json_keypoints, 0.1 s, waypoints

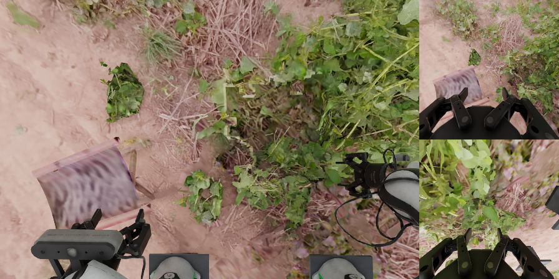R 389 -278 223, -5 38 -92, -100 -4 4, 70. L 344 353 532, 47 1 -88, -1 -100 -1, 89. Camera 487 145 1055, 3 3 -100, -1 -100 -3
{"right": {"points": [395.5, -323.3, 333.9, 434.0, -276.3, 221.1, 344.3, -279.5, 224.9]}, "left": {"points": [288.1, 352.1, 638.1, 343.5, 298.1, 531.3, 344.9, 407.4, 532.8]}}

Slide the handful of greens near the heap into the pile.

{"right": {"points": [354.0, -347.2, 308.3, 406.4, -318.4, 195.0, 319.8, -294.8, 196.5]}}
